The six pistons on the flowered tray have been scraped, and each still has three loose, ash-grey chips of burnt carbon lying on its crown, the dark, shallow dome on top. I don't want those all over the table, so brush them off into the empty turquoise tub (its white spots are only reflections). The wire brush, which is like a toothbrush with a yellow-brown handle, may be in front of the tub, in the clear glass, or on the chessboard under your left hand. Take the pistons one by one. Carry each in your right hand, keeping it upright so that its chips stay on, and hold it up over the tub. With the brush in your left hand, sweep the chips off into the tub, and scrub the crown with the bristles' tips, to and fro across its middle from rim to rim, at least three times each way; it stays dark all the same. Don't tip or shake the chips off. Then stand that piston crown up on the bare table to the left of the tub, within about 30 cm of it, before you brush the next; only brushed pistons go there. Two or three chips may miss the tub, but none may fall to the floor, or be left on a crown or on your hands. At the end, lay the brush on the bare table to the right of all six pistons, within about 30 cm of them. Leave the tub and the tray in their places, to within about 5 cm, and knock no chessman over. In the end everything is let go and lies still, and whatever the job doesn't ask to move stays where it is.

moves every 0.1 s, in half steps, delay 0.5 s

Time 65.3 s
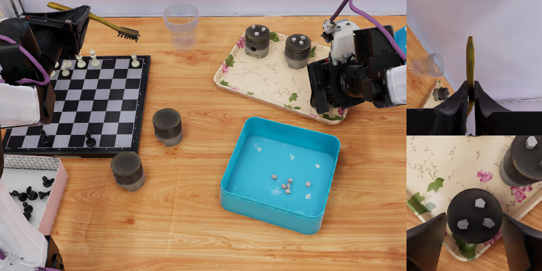C551 R554683424472564572593500536071 L436633437511499599515401497007

R502492506
R502492506
R502492506
R502492506
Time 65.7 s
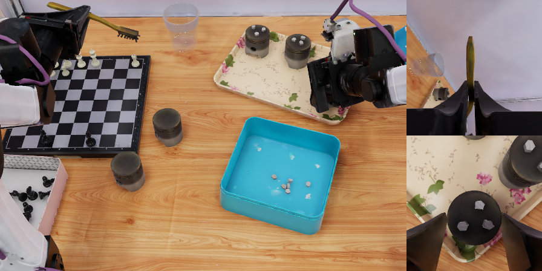C551 R554682425472563573593499536071 L436633437511499599515401497007

R502492506
R500492506
R500492504
R500496502
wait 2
R500498500500500500489
R500498500500500498489
R500498500500500498485
R502498500500500500492
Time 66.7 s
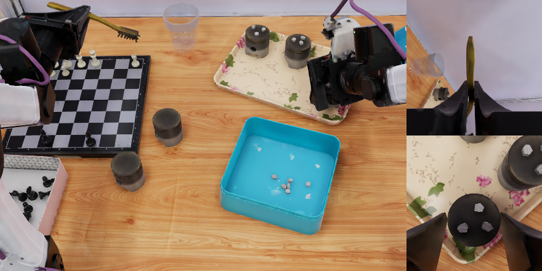C551 R554682425472562573593500536071 L436633437511499599515401497007

R502498498500500500482
R502500498500500500485
R498500498500500500485
R500500498500500500486
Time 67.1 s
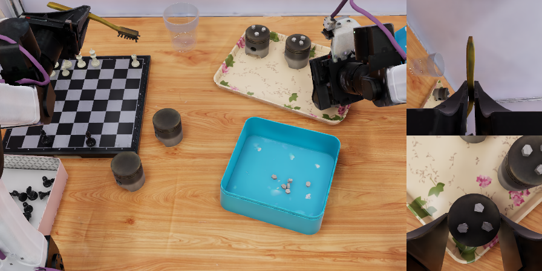C551 R554682425472562573593500536060 L436633437511499599515401497007

hold
R502490498
R500478498
R500452498
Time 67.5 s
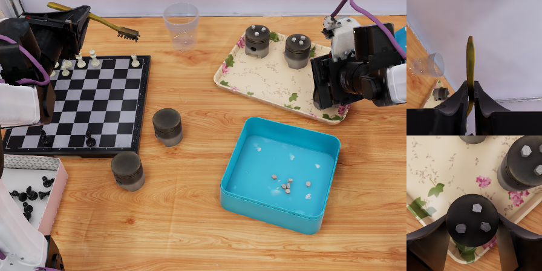C551 R554682425472562573593500536056 L436633437511499599515401497007

R498424498
R490392495508498502490
R483370489514496503490
R468372470512494503490
R453382453506490502490
R434408434500486502490 L512500499500502500494
R426430422498484500490 L524500497500506500494
R423462409496484498490 L554504495500514500494
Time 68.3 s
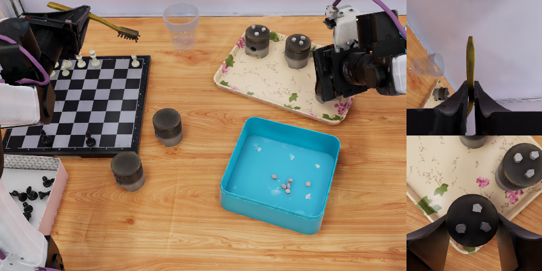C551 R554673425472563573593500536056 L436633437511499599515401497007

R421482405494484498490 L585506491500520500494
R422502401492486498490 L619508483500530500494
R428522398490486495490 L640508474500534500494
R436540402488488493490 L652508463502538500494
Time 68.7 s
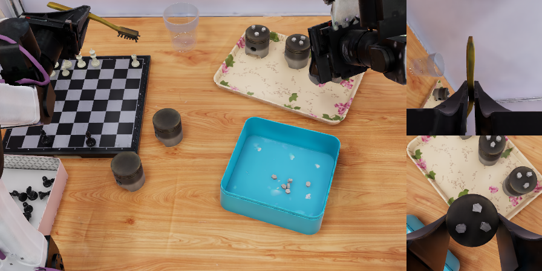C551 R546655418466558574591499542056 L436633437511499599515401497007

R441544408488490493490 L659508455502540500494
R452548425490492493490 L657508445502540500494
R460548436490496493490 L654506439502540500494
R477544455492498494490 L638504434504536498494
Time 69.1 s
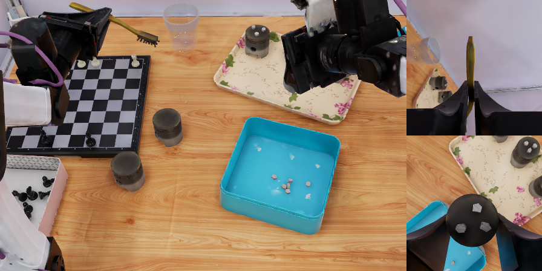C551 R532648405458557570585499552056 L449634436522500598515401497007

R486536467496500496490 L624504435504534498494
R497528482 L595504443502528498494
R503522490 L577500452502522498494
R502512496 L546496471502514498494
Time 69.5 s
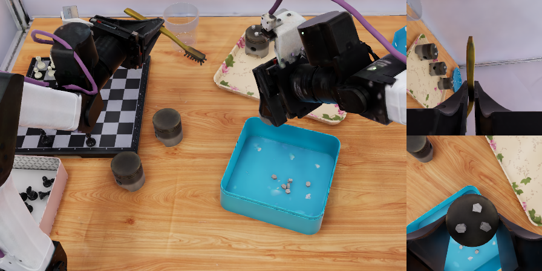C551 R521653391453562563580500560056 L474636429542500591514401494007

R502510498 L525494481502508498494
R502510498 L510496493
R500506498 L506496494
L506496494
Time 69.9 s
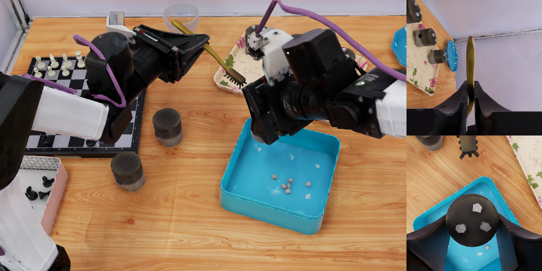C551 R518657386453564560579500561056 L493637420558500582512401491007

R496494504 L506496494
R498494504 L506498494
R500496502 L506498494
L504498496
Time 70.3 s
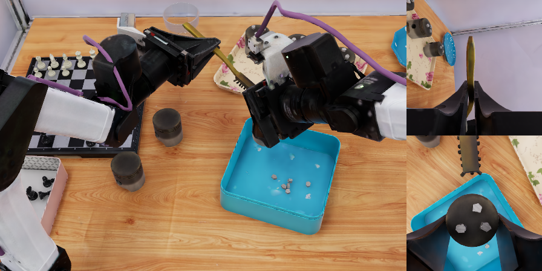C551 R519658385454565560580500561056 L497637417561500579512401490007

hold
hold
hold
R492502492498498498490 L507510490500504500494
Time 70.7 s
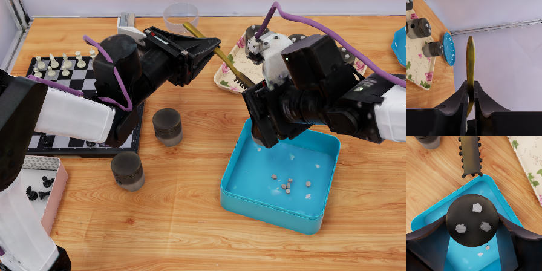C551 R518658386454564561580499560056 L497637417561499579512401490007

R483502485498494498490 L513518483
R483502485 L519524481500508500494
R489502489 L521524483500506500494
R498502498 L512510493
L504500496
hold
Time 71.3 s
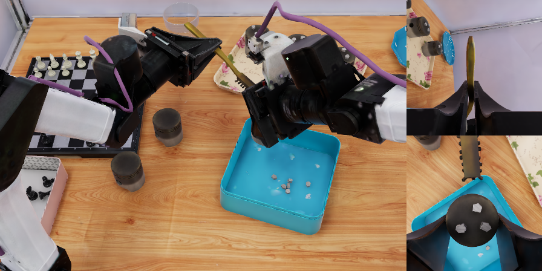C551 R518658386454564562579499561056 L498637416562499579511401489007

hold
hold
hold
L525504479500508500494
